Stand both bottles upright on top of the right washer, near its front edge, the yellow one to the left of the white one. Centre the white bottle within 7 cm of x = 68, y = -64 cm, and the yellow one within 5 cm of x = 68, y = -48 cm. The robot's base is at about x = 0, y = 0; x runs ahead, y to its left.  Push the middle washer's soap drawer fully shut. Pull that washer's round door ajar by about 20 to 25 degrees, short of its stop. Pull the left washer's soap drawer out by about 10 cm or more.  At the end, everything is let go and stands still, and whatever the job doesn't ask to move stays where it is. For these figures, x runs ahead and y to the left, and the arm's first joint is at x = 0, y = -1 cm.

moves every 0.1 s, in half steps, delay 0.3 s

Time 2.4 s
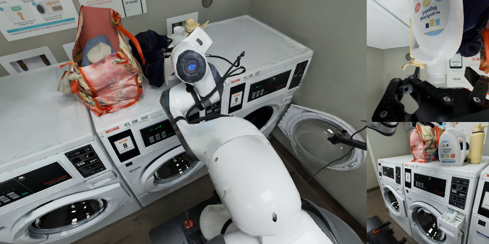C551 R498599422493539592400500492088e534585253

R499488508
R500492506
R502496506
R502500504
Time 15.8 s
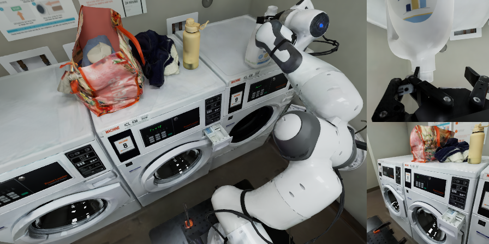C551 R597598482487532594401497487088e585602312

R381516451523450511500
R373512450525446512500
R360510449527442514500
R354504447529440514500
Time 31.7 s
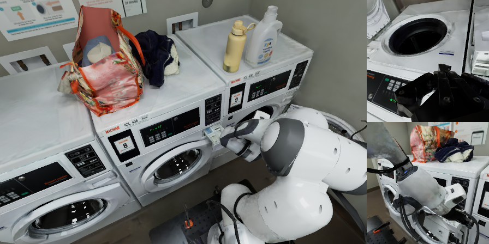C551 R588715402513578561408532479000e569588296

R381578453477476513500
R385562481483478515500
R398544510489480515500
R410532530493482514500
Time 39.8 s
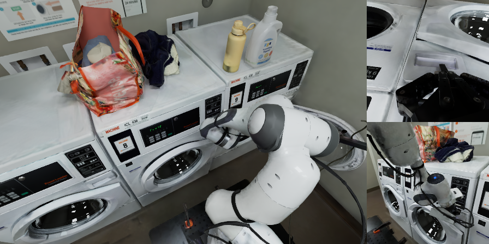C551 R544736415480589540417506444000e568597317

R430506308456438467514
R431506304455438461506
R434506312461440454517
R441506323465444452509
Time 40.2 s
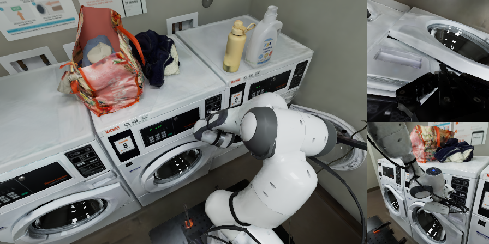C551 R525736397477596517439499421007e557591311

R450504341473448450524
R457504354479450447515
R458500368487452447526
R456496377492452444520
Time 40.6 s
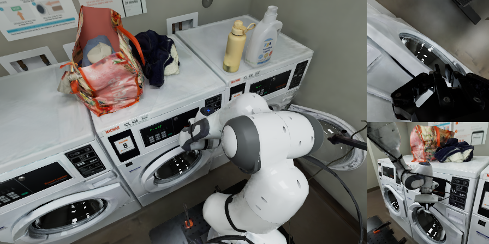C551 R508737377492600498465495406024e546588306

R453488385502450444526
R449480395510448443517
R448474407521448445529
R447470417527448446523
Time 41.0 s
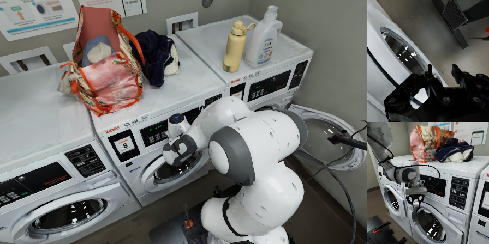C551 R495737362512599495488497401047e538587302

R448470431533448450525
R444474439535450456517
R439484450536452462508
R437492458536454466500
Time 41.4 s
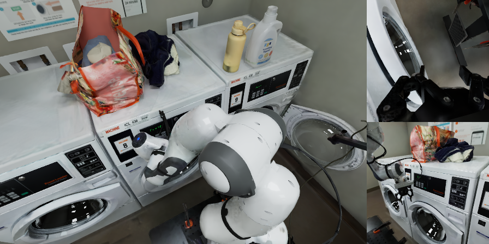C551 R479733349532594513517508402079e531587300

R434506470534458470500
R432518478532460472500
R432538496532464474500
R433554510533466476500
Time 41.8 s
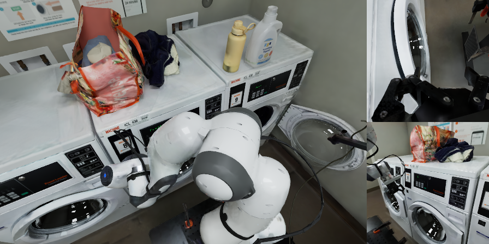C551 R464730340537584540545522413088e522590302

R438582538531474476500
R446604560529478478500
R465616584523488481500
R484620597519494483500
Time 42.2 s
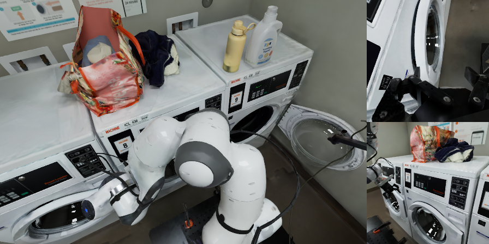C551 R450734338533572561563531429088e510599310

R502596588513498485500
R509568574511500487500
R513534547509502489500
R514508527507500492500
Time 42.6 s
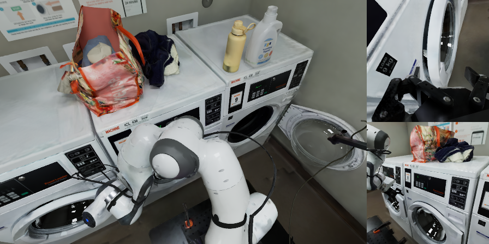C551 R443751348532565569570532436088e497614319

R517492517508500494500
R519486513508498494500
R525486514507498492500
R527488514507498492500
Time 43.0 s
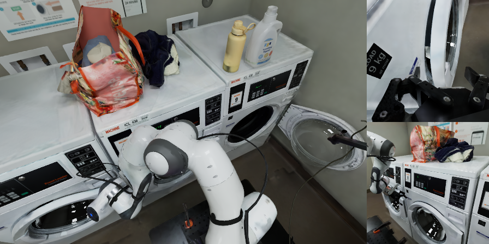C551 R442757352534564569570532436088e494621322

R525490512506498494500
R520494507
R514496501
R510496499
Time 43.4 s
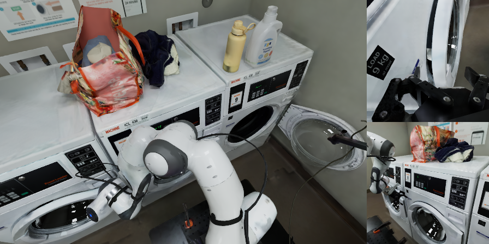C551 R443755354535561571570533437088e493621322

R504496500
R502494502
R500494502
R500494502
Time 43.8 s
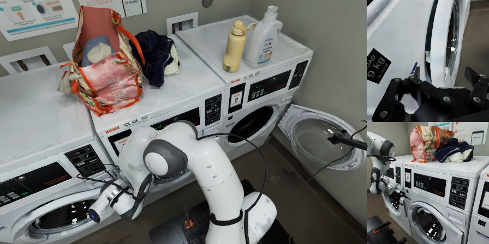C551 R445756354536560571571532438088e493621322

R500496502
hold
hold
hold
hold
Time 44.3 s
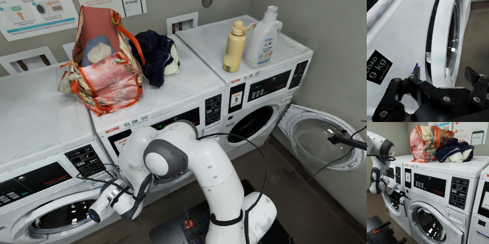C551 R445755354535560572571532438088e494621322

hold
R498502498
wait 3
R507516512
R516530525
R527546542
R535560554
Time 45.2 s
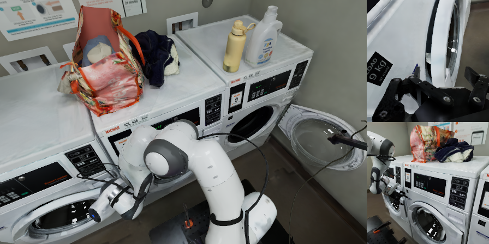C551 R445755355535560572571532438088e494621322

R537564550
R534564538
R530560526
R527556518
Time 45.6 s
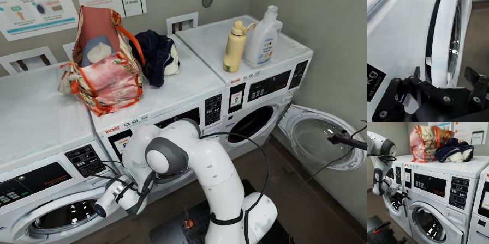C551 R449759361535560572572532438088e495622324

R527554514
R527552516
R529546510500502502500
R528542504
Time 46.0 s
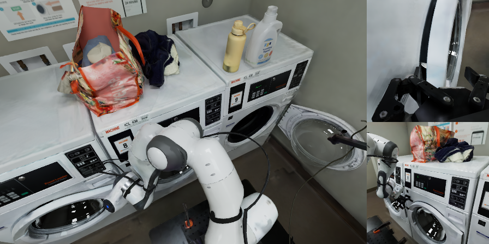C551 R455766365536561571572530438088e496625328

R527520480492502503488
R527502456486502501488
R534490434482502499482
R543478421480502495491
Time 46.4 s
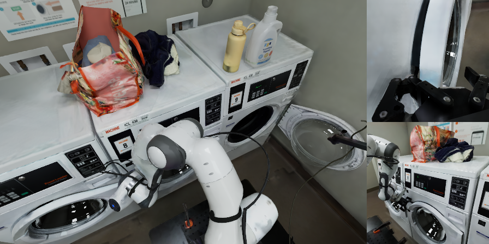C551 R458769366535561571573530438085e497625329

R546476411481502487485
R552480405483502481493
R554490404485502477490
R558498404488502475500
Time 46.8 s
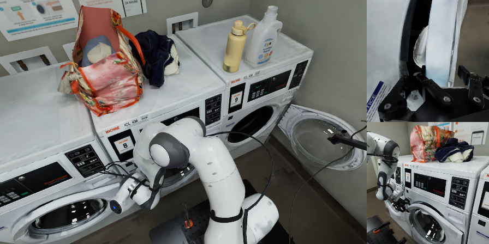C551 R462769356536567565573523435066e498622328

R561500412492500474500
R561500418494498474500
R552498435497498478500
R545498447499500480500
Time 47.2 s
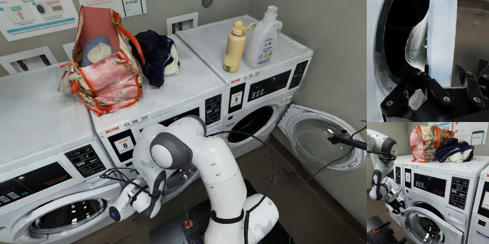C551 R469769342543569558574511434056e498620326

R536496462501500484500
R528496470501500486500
R517496481503500488500
R509494489503500490500
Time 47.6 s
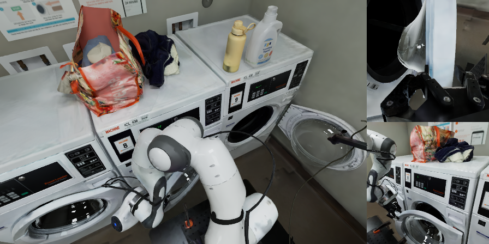C551 R477770333547568556575503434056e497620324

R502494494503500492500
R500496496504500494500
R498496496506502494500
R498496496506502494500
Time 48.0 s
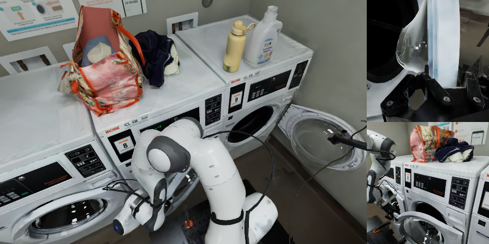C551 R479770331548567556575501434056e496620324

R496496496504500494500
R494500496
R494504498
R496506500
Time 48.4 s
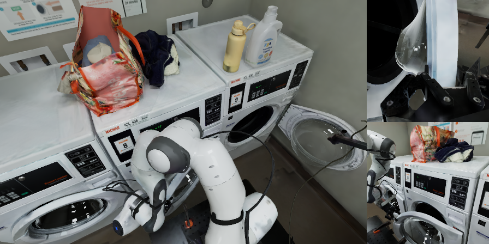C551 R480769331550565557575500434056e496620323

R498506502
R500504502
hold
hold
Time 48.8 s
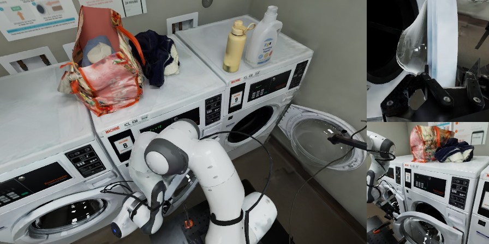C551 R478769331550564558575500434056e494621323

R504500502
R504500502
R504500502
R504500502
R504500502
R504500502
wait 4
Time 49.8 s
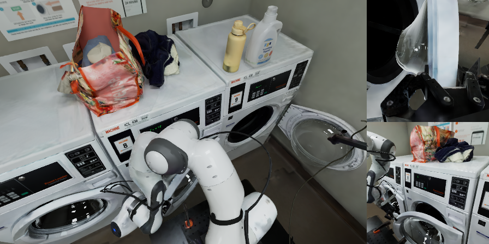C551 R479769331551564557575499434056e494621323

hold
R489488489
R479476479498496502500
R464462470498490500500
R452448463498486500500
R433432460498472500500
R419418457498460498500
R403412458498444498500
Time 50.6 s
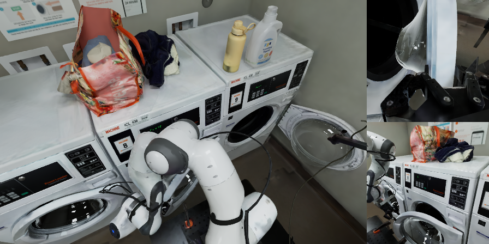C551 R476768327550566557577497436056e494620322

R395410461500432498500
R388416469504424498500
R384424477506420500500
R381434482508418501500
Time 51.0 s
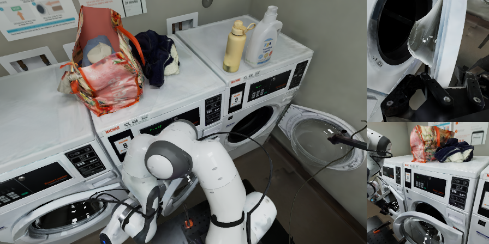C551 R463759320537569563589494454056e494614316

R379444482508418503500
R377450484510420505500
R375454484512422507500
R375460484517428509500
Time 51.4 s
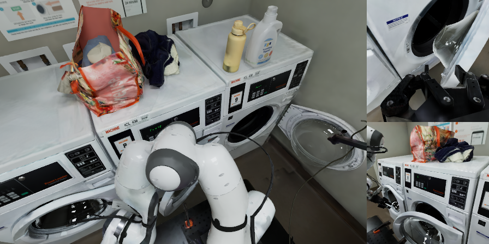C551 R446751317511567574599493491056e495609309

R377464486519432511500
R377472488523438513500
R377476488523442515500
R373482490525448518500
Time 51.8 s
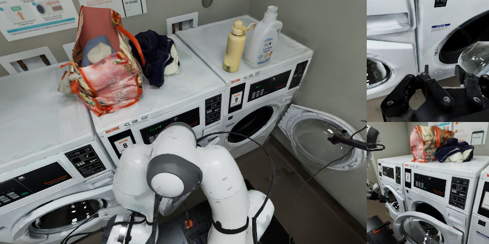C551 R429746316482561577596495526056e495607305

R367488492527454520500
R358498501532462524500
R352506507534468530500
R353516521534478534500
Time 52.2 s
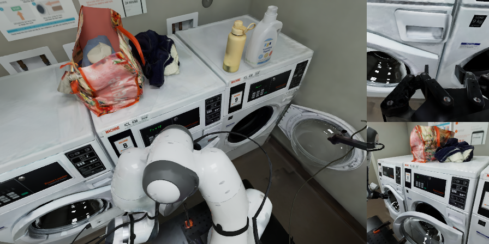C551 R411742317454547576584496553056e491610303

R356524531530486536500
R382528532522494533500
R403526526516496527500
R435520510509498519500
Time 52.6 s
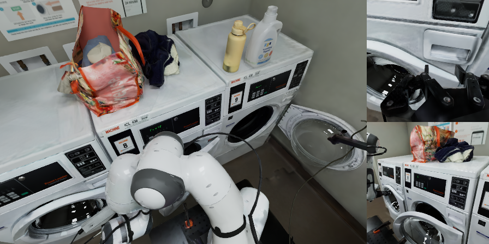C551 R395741321441528576578495562056e484617302

R456512499503498516500
R471506490501498512500
R477502487499496510500
R481502487499496510500
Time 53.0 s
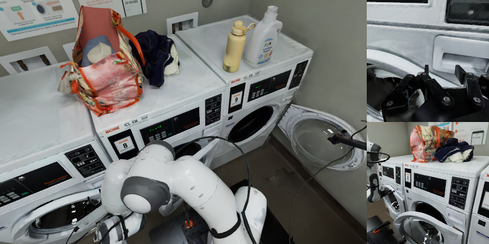C551 R385744326440519578579496562056e478626303

R483502487499496510500
R487504489501496508500
R492504493
R496504496
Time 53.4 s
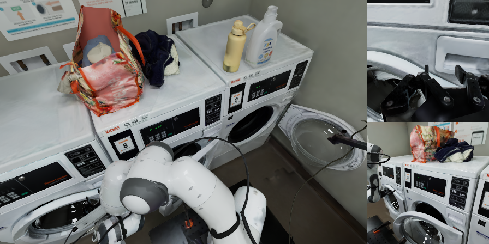C551 R383743325439517577578499562056e477628302

hold
hold
hold
hold
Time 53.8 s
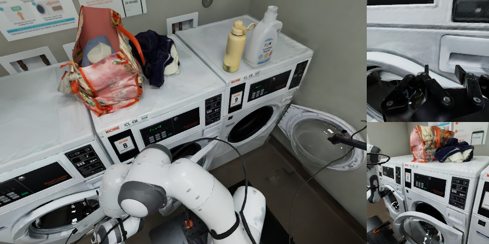C551 R382744324437516576577500563056e476629301

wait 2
R497498514
R490498527
R483498543
R477500552
R475504552
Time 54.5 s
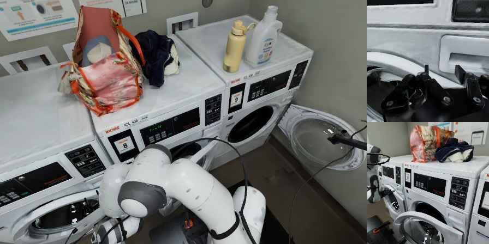C551 R382744325438515577578500563056e476629301

R477508548494498498500
R480510537494498498500
R484512529494498496500
R487512519
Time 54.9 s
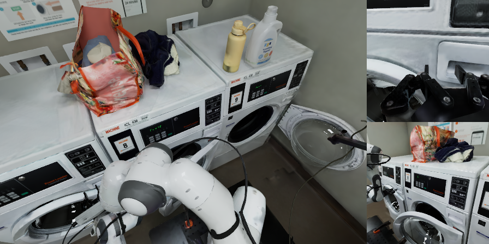C551 R379742333438513577578500563056e476629303

R491510511
R492510506496500496494
R494510504496500496494
R494508502496498496492
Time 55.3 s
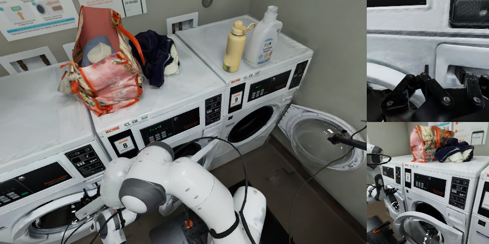C551 R378742336437513577577500563055e477630304

R496510502
R498508502496500496460
R500506504498500498460
R500504502500500498460
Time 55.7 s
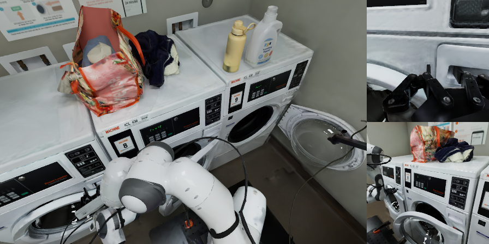C551 R377743336437514576577501564046e477630304

R500502498500500498466
R498502496500500498473
R498502496500500498473
R503502484500500498473
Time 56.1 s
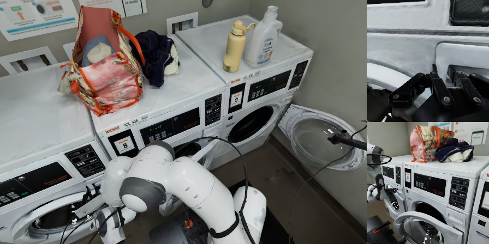C551 R377743336437515576577501563027e477630304

R510502473
R523502448
R535502424500498498490
R547502395498496498490
R558502376498494498490
R563502364496492498490
R565502360496492498490
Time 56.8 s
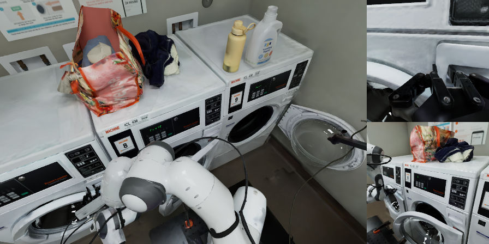C551 R380743331438515577578501563027e477629303

R560502372494490498490
R553502388494490500490
R537502418494492500490
R526502442496492500490
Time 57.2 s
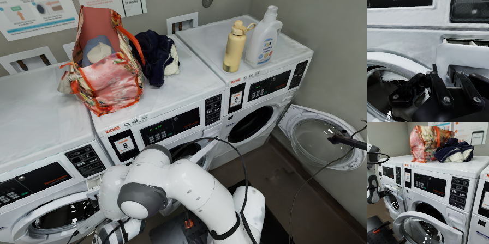C551 R387743317437515576577501564027e476627299

R517502459496494500490
R514502465496496500490
R514502467496496500490
R514502467496496500490
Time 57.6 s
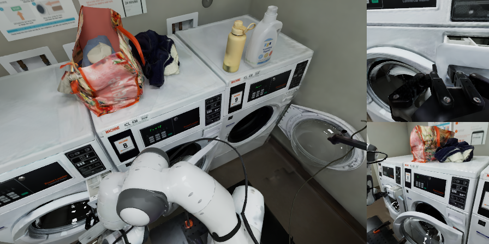C551 R389743312436516575576501565027e476626296

R514502467496496500490
R514502467496496500490
R514502467496496500490
R514502467496496500490
R514502467496496500490
R514502467496496500490
R514502467496496500490
R514502467496496500527
R514500467496496500527
R525502454488486497527
R535498448482476497520
R543490453478472495511
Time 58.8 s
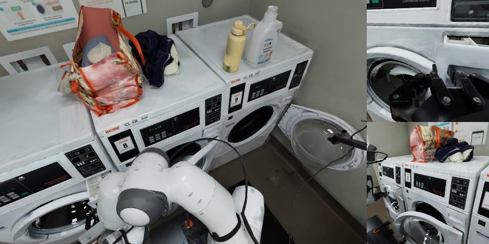C551 R389744311435517574576501565035e476625296

R546480465478470495500
R539472487484480497500
R530468502492488501500
R521470509
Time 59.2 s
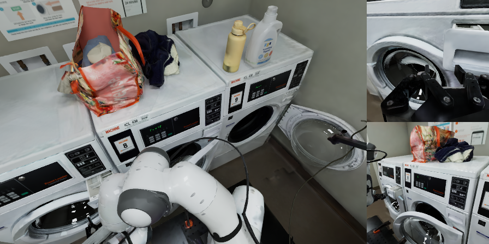C551 R393748301427528562566506575055e478622296

R514474507
R510478505
R508480507
R506480508
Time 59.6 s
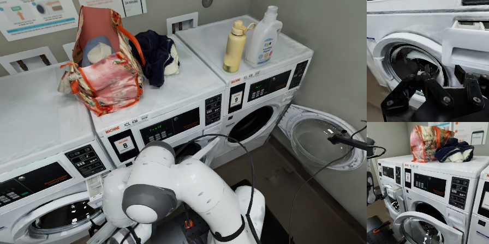C551 R395747301425530559563508577055e481617296

R504484508
R502490506
R500496502
hold
